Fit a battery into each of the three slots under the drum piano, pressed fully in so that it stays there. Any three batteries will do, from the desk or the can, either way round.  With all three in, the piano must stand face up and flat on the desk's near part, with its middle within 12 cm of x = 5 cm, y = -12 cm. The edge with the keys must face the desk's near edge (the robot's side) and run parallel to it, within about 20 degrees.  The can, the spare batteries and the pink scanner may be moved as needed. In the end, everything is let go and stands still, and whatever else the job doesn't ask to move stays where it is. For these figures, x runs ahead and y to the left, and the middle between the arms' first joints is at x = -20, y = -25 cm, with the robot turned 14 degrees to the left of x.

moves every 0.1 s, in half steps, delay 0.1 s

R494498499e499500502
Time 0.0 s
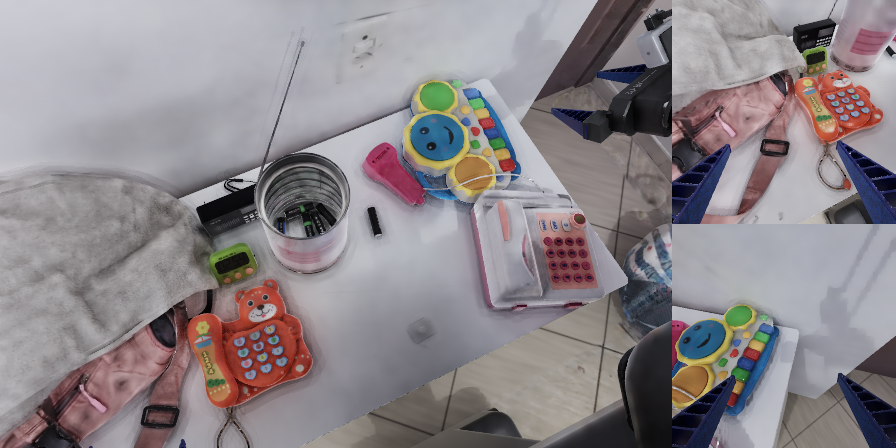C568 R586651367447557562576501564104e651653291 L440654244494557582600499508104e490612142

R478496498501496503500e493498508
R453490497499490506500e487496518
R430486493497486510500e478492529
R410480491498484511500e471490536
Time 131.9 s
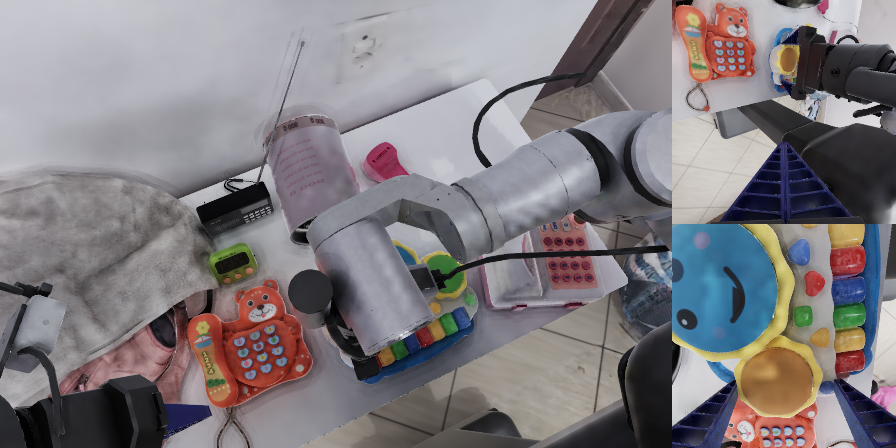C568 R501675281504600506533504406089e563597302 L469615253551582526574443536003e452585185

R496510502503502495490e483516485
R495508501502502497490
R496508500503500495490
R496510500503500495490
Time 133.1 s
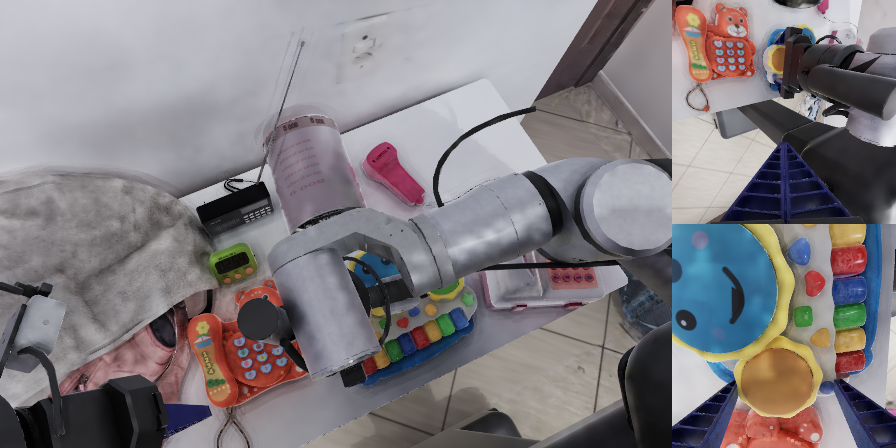C568 R500680280514598510534505406089e555601293 L469615253551582526574443536003e452585185

R499498502500500500516
R499500502500500500514
hold
hold
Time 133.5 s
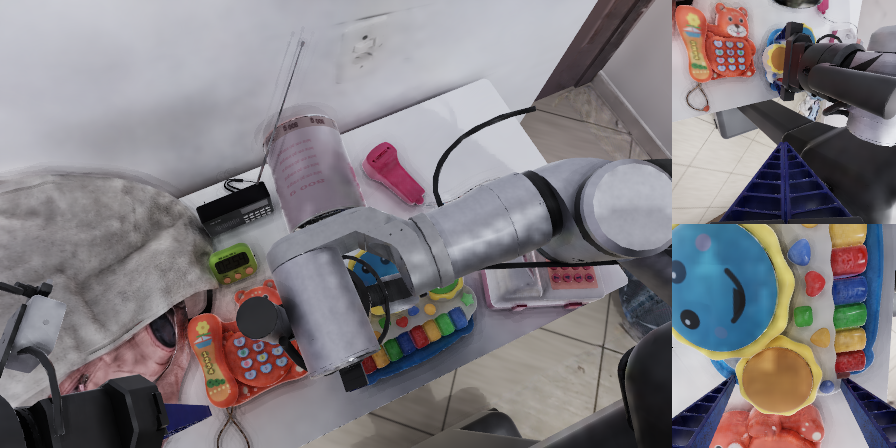C568 R500680281514598511534505406103e555600293 L469615253551582526574443536003e452585185

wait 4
R503476499
R504452500
R506432506495500504500
R510430506492500505500
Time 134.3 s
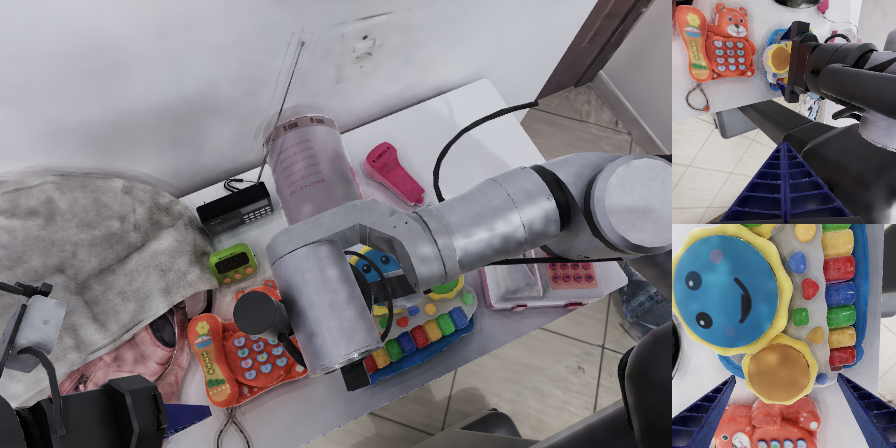C568 R501672281514599509534504406103e557597295 L469615253551582526574443536003e452585185

R517424510491502507500
R521420508490500508500
R514450508494500506500
R504484500
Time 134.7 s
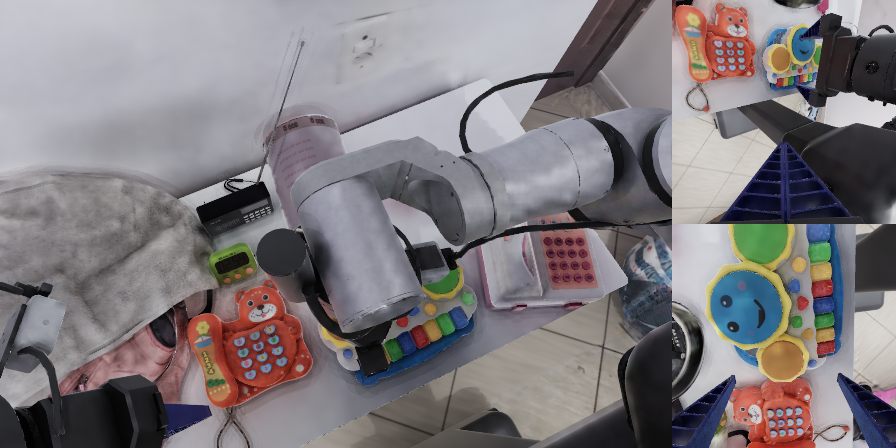C568 R504660283510599503532500405103e562591299 L469615253551582526574443536003e452585185

R501498498
hold
hold
hold
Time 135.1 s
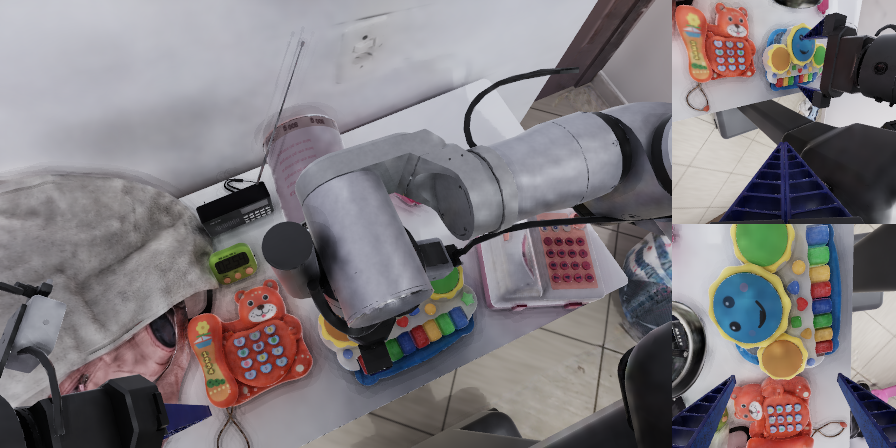C568 R504659283510599503533500406103e563591300 L469615253551582526574443536003e452585185

hold
hold
hold
hold
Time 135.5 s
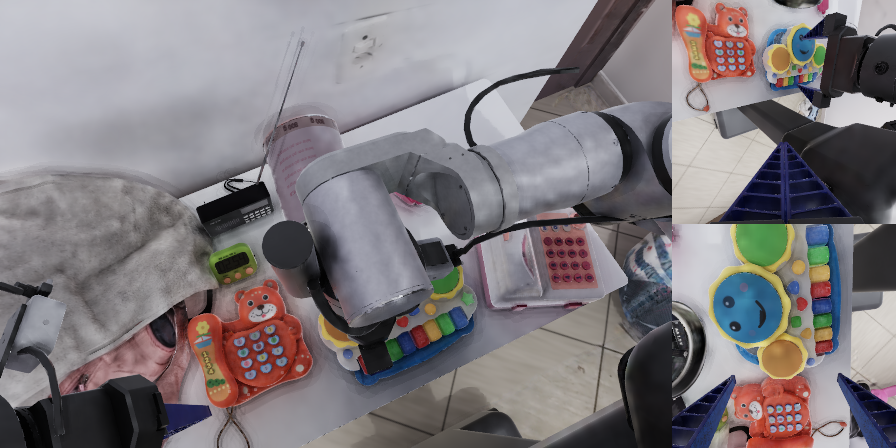C568 R504659283510599503533500406103e563591300 L469615253551582526574443536003e452585185

hold
hold
hold
hold
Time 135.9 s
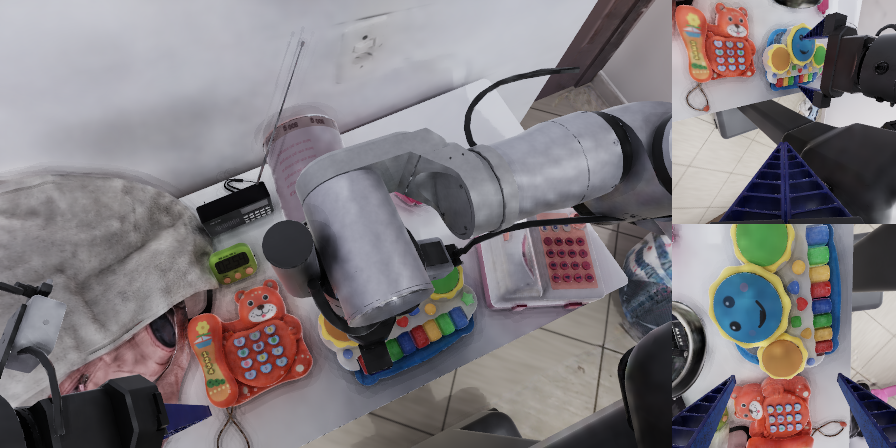C568 R504659283510599503533500406103e563591300 L469615253551582526574443536003e452585185

hold
hold
hold
hold
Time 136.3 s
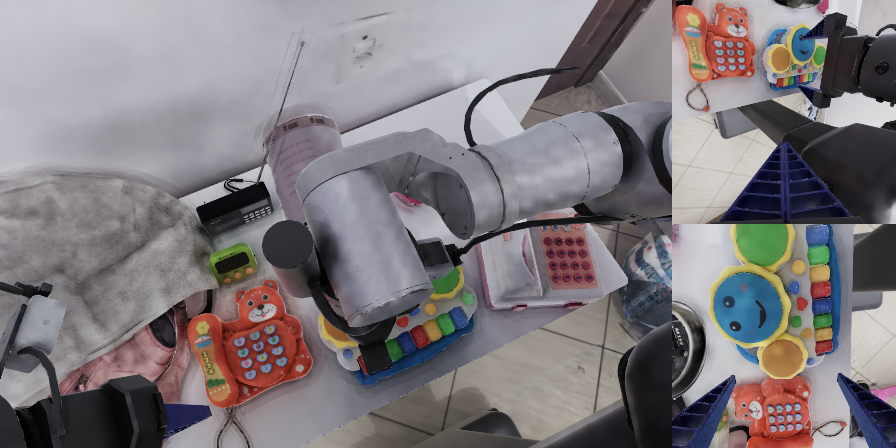C568 R504659283510599503533500406103e563591300 L469615253551582526574443536003e452585185

done
